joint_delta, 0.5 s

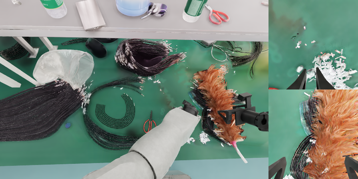R joints -39 -54 68 100 -91 -33 -38, 589 -215 168, 52 11 -85, 21 -98 0, 89. L joints 59 25 -99 -72 96 52 -26, 575 27 47, 9 -6 -99, -61 -79 -1, 15. Torso joints -162. Base. Camera 450 295 758, 41 -5 -91, -4 -100 4

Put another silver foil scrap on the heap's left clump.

R500500500500500500500501 L469535515412537458411494 B500500500
